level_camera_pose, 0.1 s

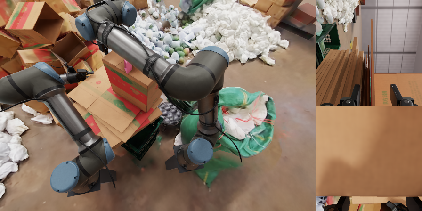R -215 541 638, -6 100 4, -55 0 -84, 79. L -424 823 694, 95 0 31, 0 -100 1, 45. Camera 1569, 8 87 48, 100 -9 0
R446635410494600504445500416079 L394706424595500531500400501045

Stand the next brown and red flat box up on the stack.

R447635410494600504445500416080 L394706424595500532500400501040
